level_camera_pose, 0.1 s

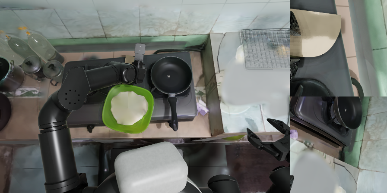R 444 799 112, -32 59 74, 92 2 39, 92. L -53 1004 437, -4 89 46, 99 10 -11, 39. Camera 1193, -1 96 27, 100 1 0
R611700278468559574592502539092 L487751359496589546599510489039

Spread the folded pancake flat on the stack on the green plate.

L487752359496589546599510490038
